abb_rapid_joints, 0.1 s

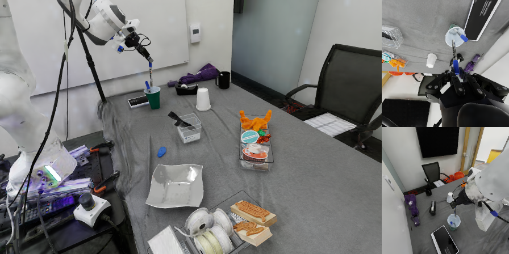R joints -7 13 49 -121 -55 144 78, 522 393 296, 53 0 -85, -4 100 -2, 18. Camera 255 -726 608, 32 76 -57, 90 -43 -7
MoveAbsJ [-6.6,13.0,49.1,-121.3,-55.4,143.7,77.5], vmax, fine, tool0;
g_MoveTo 17.9;

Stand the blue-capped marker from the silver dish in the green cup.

MoveAbsJ [-5.8,15.2,48.9,-118.5,-55.9,141.5,79.1], vmax, fine, tool0;
g_MoveTo 0.0;
